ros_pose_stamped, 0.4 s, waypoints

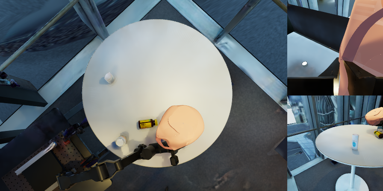R 608 -303 158, 77 -50 40, 54 84 1, 3. Camera 554 -73 1185, 7 9 -99, 72 -70 -1
pose: {position: {x: 0.6082, y: -0.3025, z: 0.1583}, orientation: {x: 0.156, y: 0.524, z: -0.234, w: 0.804}}
gripper: {position: 0.0032}

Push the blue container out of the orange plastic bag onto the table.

pose: {position: {x: 0.6010, y: -0.2956, z: 0.1983}, orientation: {x: 0.102, y: 0.518, z: -0.323, w: 0.785}}
gripper: {position: 0.0000}
